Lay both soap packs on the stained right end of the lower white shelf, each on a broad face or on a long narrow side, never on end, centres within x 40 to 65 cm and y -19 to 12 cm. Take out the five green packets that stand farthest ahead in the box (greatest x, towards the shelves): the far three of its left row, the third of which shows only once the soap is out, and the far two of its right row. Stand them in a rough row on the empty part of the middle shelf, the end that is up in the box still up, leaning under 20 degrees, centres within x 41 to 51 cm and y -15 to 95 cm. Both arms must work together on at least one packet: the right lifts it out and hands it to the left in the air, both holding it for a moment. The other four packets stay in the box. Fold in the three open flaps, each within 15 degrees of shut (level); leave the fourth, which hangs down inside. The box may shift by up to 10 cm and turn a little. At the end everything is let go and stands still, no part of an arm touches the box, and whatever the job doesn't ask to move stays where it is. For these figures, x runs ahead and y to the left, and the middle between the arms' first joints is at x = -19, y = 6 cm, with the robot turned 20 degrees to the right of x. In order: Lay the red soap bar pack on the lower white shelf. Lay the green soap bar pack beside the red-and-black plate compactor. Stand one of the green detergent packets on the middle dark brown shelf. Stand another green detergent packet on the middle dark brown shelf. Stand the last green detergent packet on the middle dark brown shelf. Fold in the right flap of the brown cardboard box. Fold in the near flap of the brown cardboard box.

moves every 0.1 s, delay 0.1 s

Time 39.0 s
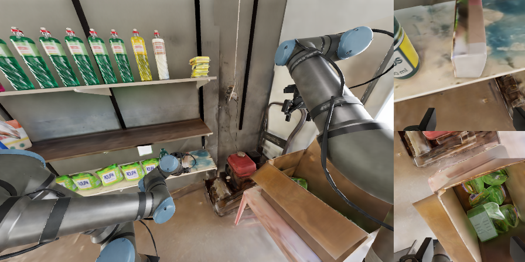C525 R621562376498599488599501490087 L464651395502579561600499498087

R525531478505497500500
R526535474505496500500
R525540470506496500500
R524544466506497500500
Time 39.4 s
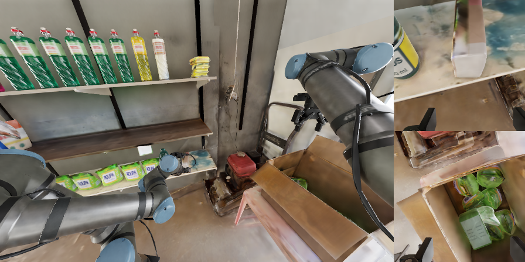C525 R630575368498600494600502494087 L464651395502579561600499498087

R522548463506497500500
R520549462505497499500
R516548462505497499500
R513546463504497499500
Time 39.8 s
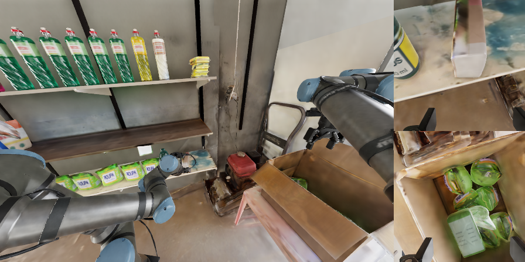C525 R638592355499600500600501498087 L464651395502579561600499498087

R510542466504497499500
R507536471503497499500
R505527478503498499500
R503517486
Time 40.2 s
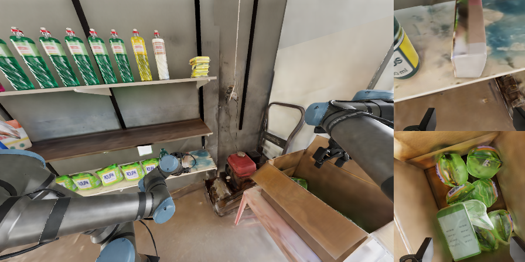C525 R641606344500600504600500502087 L464651395502579561600499498087

R501507494
R500502498
hold
hold
